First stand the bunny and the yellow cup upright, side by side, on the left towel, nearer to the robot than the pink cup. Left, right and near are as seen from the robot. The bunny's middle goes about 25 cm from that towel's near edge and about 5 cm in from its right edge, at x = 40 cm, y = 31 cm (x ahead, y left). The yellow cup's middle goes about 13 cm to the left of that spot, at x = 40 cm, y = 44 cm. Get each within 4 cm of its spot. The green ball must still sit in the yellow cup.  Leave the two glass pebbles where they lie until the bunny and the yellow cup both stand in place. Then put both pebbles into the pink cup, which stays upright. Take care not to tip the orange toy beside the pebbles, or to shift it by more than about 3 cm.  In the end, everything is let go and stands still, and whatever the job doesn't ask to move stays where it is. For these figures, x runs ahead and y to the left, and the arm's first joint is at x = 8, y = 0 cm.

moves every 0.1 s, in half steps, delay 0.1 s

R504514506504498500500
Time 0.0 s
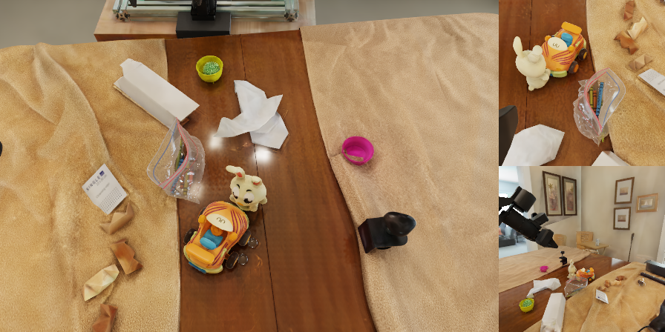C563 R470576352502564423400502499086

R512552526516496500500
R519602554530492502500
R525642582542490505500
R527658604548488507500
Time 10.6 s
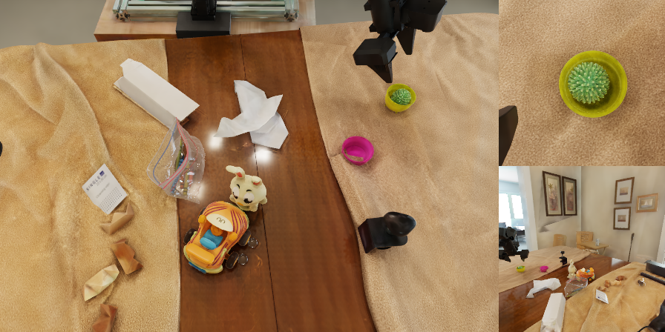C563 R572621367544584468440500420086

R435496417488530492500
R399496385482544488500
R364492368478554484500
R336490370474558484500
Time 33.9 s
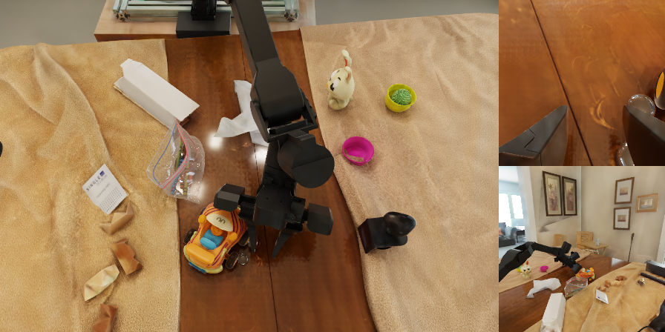C563 R505640280482565426403501525030

R488504498
R490502498500502500500
R492502498
R492502498
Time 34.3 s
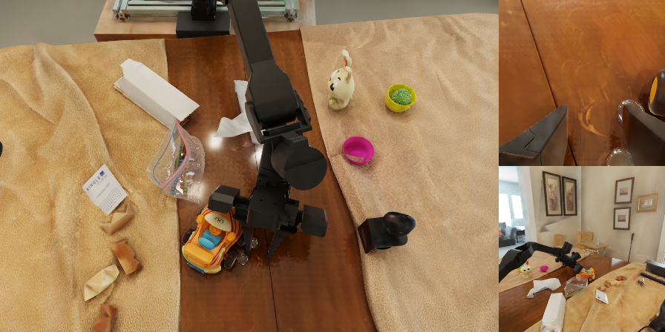C563 R503640279481565426403501525030

R492504498
R490504498500502500500
R490504498
R492500498
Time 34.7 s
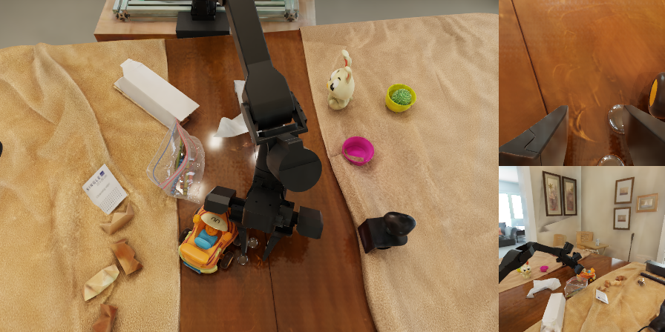C563 R501640279481565426403501526030

R492502498
R490502498
R492504498500500500500
R490504498
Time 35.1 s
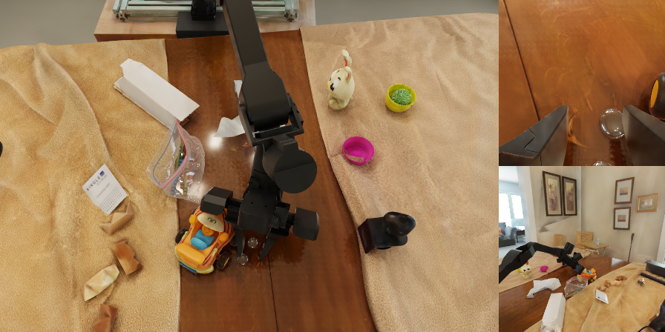C563 R500640279481565426404501527030

R494500500
hold
hold
hold
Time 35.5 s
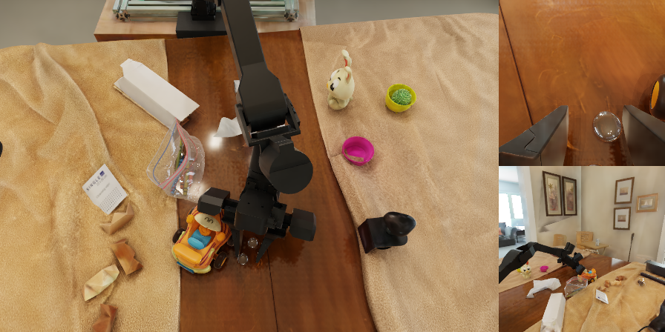C563 R499640278480565426404501527030

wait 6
R504502510
R508502522
R510504522
R508502522
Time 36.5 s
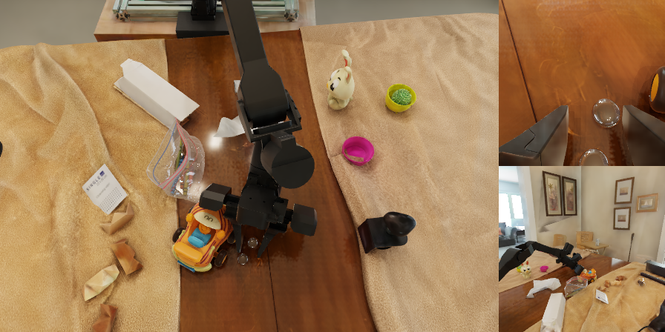C563 R500641282481565426403501526030

R510504524
R508504518
R504508508
R500510502
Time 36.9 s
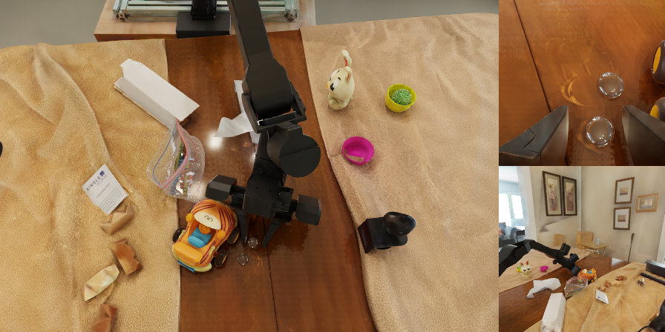C563 R502641285481565426403501526030

R500516500
R502520500
R500514500
R500504500
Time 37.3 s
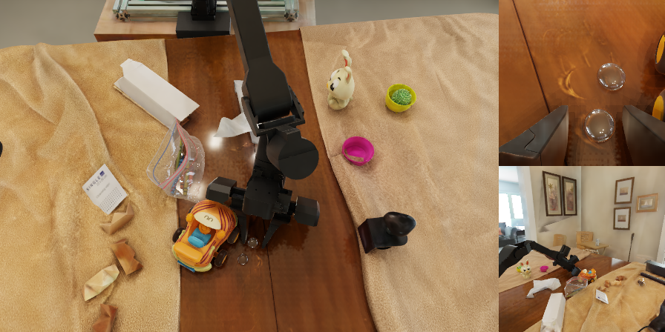C563 R501644285480565426404501526030

R498504500500502500481
R500502500500502500481
R498500500500502500493
hold
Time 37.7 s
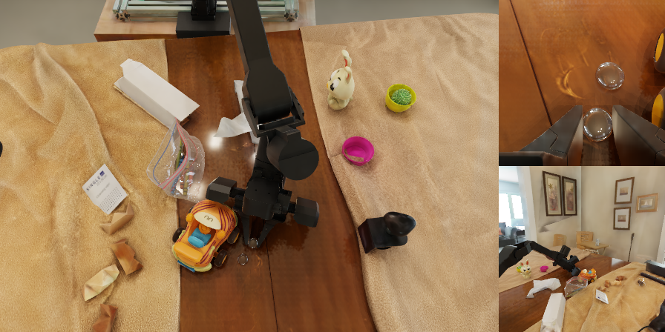C563 R501644285480564426404501527014

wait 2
R500478504500500500506
R502458508
R502466506
R502484500
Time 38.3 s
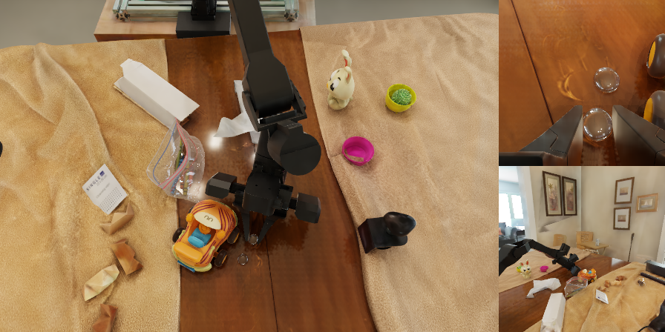C563 R501640286480565427404501527014

hold
hold
hold
hold
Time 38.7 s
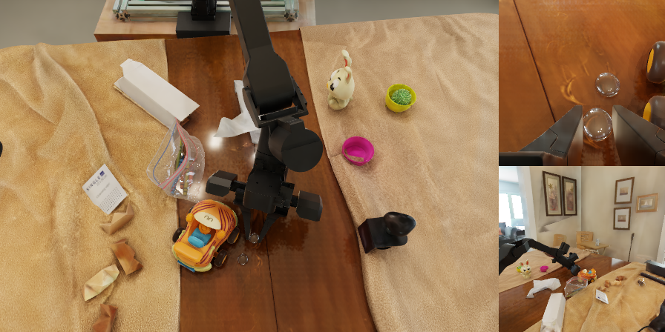C563 R502639286480565426404501527014

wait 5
R522462518504486500500
R544428539508472500500
R532442526504480498500
R512480508500494500500
R496506500
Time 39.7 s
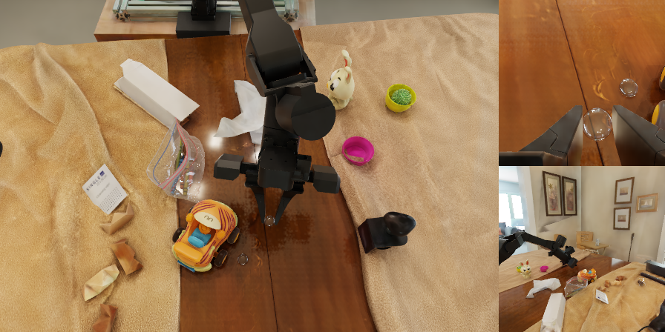C563 R507629290489566426401501515014

hold
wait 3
R508500504502496500500
R532504514508490500500
R564506531516482500500
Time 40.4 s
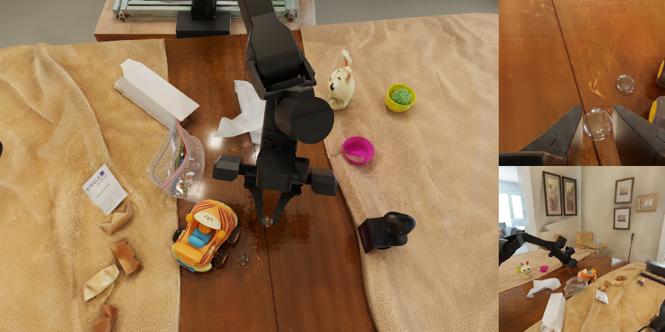C563 R508630291489567427401501515014

R591506547522474502500
R607506565528468502500
R615504579530464502500
R611504591532464502500
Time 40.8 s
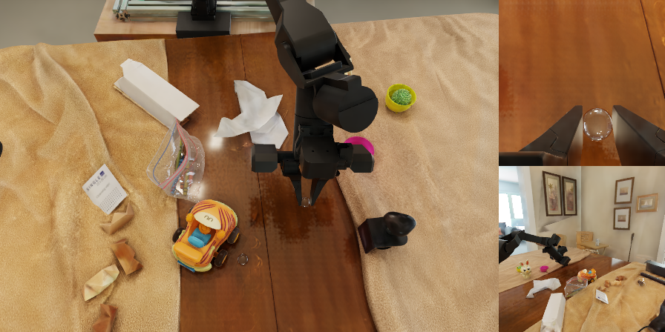C563 R526631301501578438400499497014

R605500599530466504500
R589496599528468504500
R573494589524472504500
R551498571520480504500
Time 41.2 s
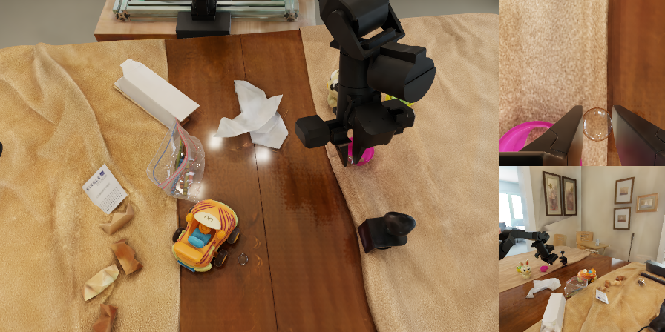C563 R548630323512590459404500471014

R529498544512488502500
R512498518504496500500
hold
hold
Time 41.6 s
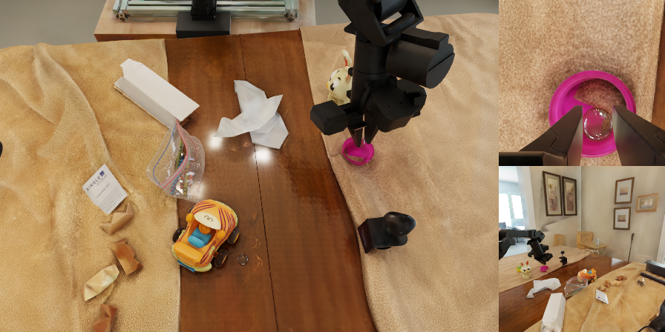C563 R552630329513593465406501467014

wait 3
R500514496
R504540494
R506550496
R502532498
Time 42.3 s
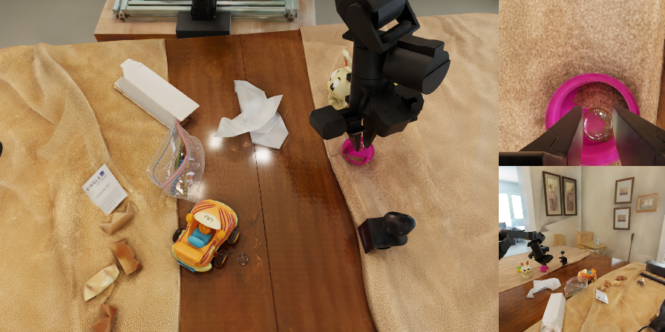C563 R552636328513593465406501467014

R502508500
hold
hold
hold
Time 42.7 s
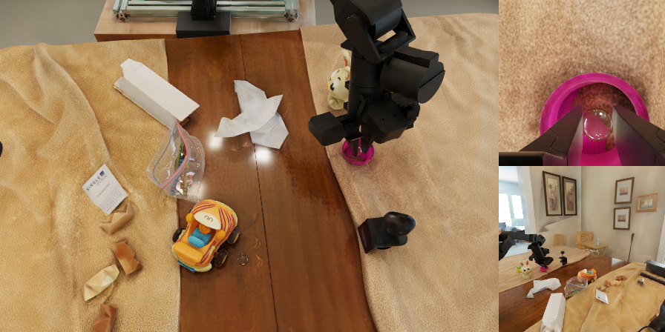C563 R552637328513593464406501467014

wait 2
R500502500500498500514
R500502502500498500508
hold
R500498500500500500495
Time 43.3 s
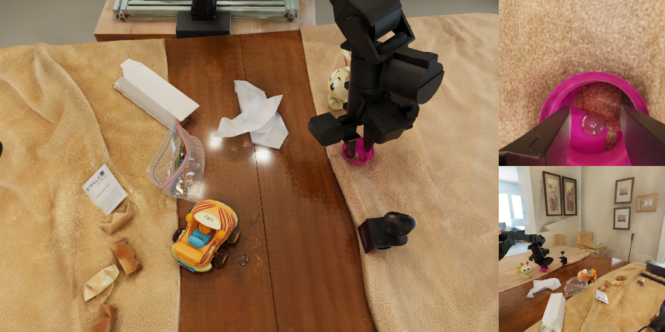C563 R552637328513593465406501466023

hold
hold
hold
hold
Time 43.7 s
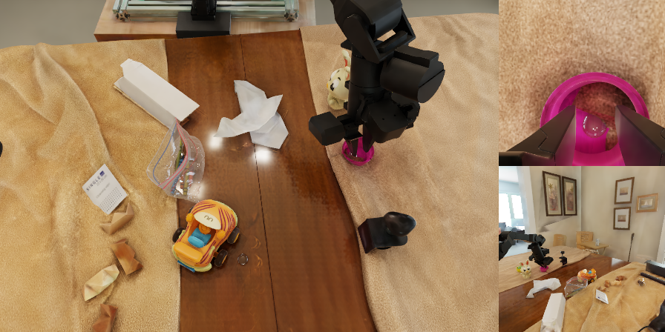C563 R552637328513593465406501466022

R500476500498500498500
R498450500494500498500
R488432490482508494508
R476428480474516492508
R482462486484512494500
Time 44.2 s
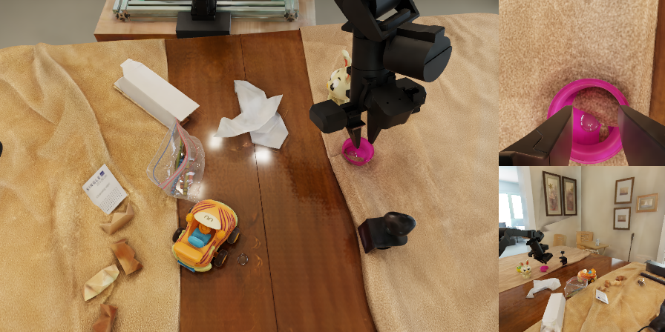C563 R551628327515589457405501469028

R492486494494506498500
hold
hold
hold
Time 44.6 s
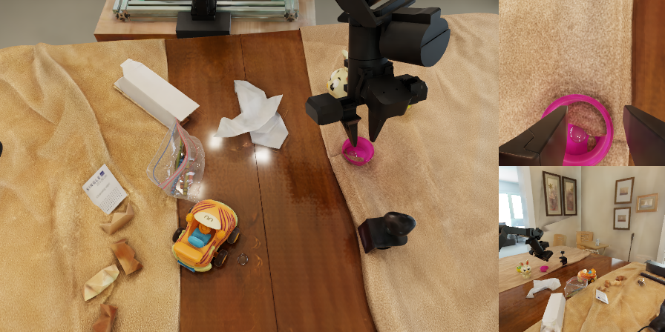C563 R549624325514587452404501473031

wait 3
R486506476496504500500
R443518415484518502500
R382534349472534506500
R322544314464546512500
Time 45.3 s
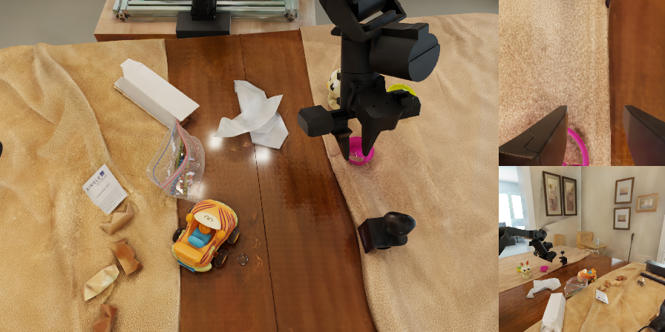C563 R538628310507582443401498484031

R294544323462548514500
R308538366468542514500
R367522420480528510500
R446508469492512504500
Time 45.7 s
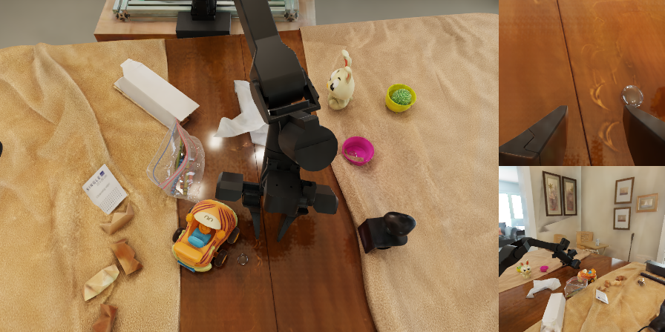C563 R504636284484568429401489512031

R494500496
R504496500
hold
hold
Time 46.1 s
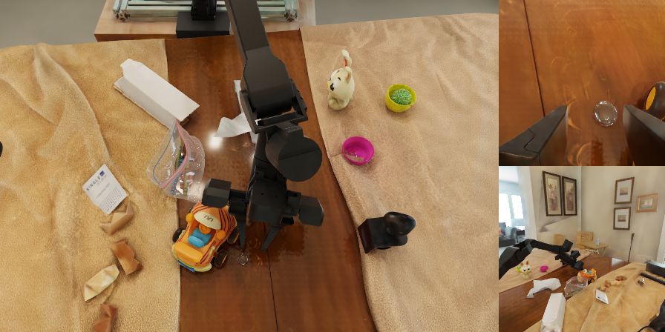C563 R501636282481567428402488515031

hold
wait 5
R494506494500500502481
R488512486500502502481
R486518484502500502488
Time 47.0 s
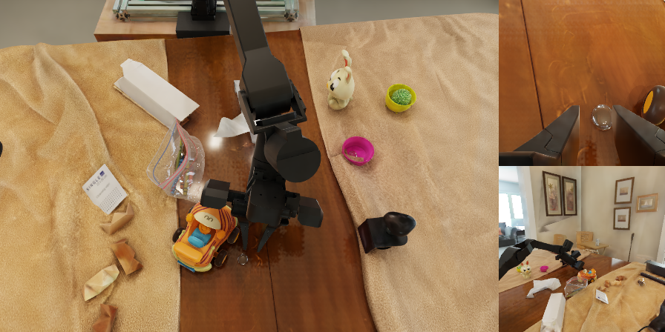C563 R500636281481566428402488515011

R486520484502502504500
R490518486
R492514488500500502506
R494514494500500500506
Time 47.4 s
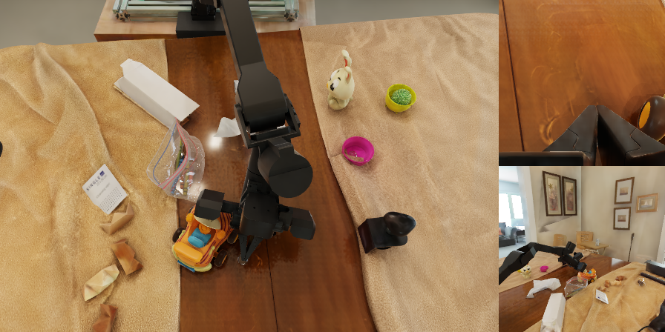C563 R497640278478566428402486516000

R500516498500500500506
R502512500500500500505
R502510502
R506508506
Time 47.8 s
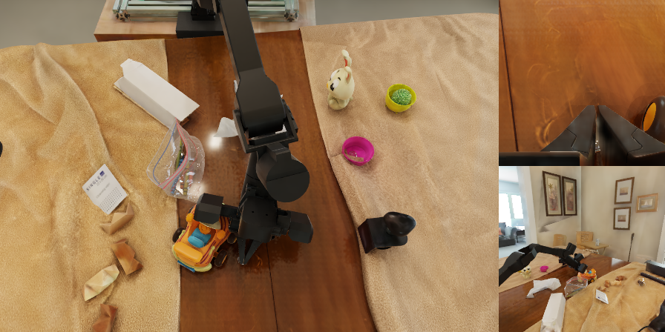C563 R497642277479566428402486516002

R514504510
R512504508
R512504508500498498500
R510502508
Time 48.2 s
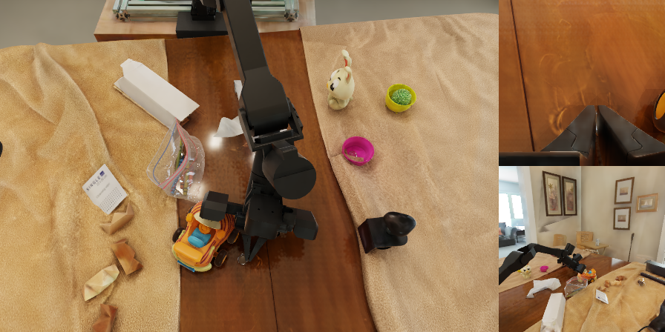C563 R499642279479566428402486516002

R508504510502500498500
R508502506
R508502506
R508502506498500498500
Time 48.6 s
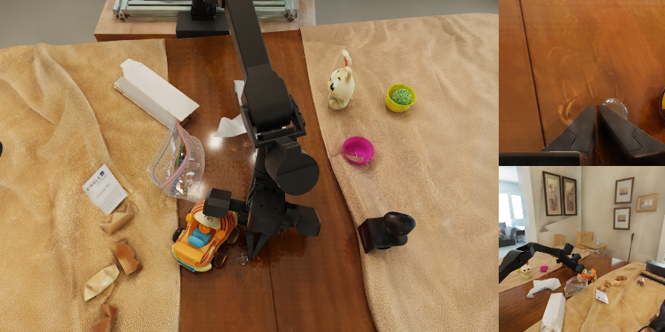C563 R501642280480567428402487515002

R508502506
R508504506
R510502506
R504502506
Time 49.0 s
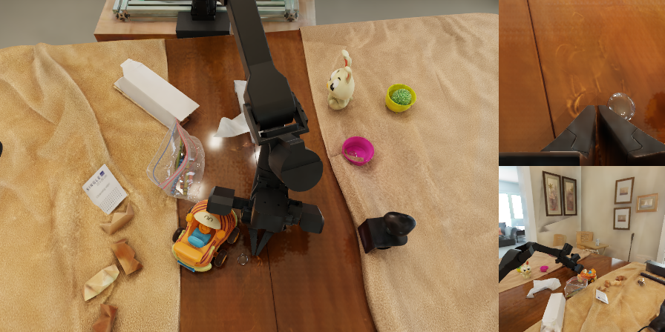C563 R502642281480566427402488516002

R502492502500504494507
R500488502500508488507
R500488504498512482525
R500492506496516478522
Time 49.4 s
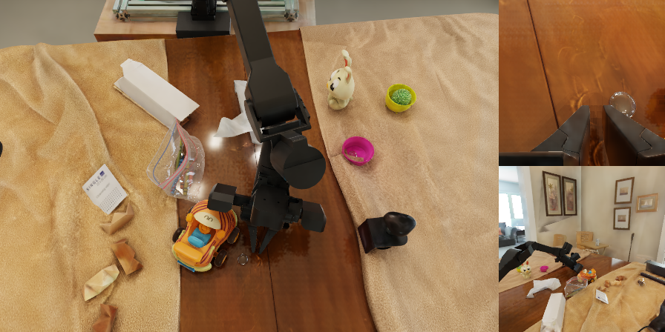C563 R503640281481567428402495521019

R500498506498510486511
hold
R498504502
hold
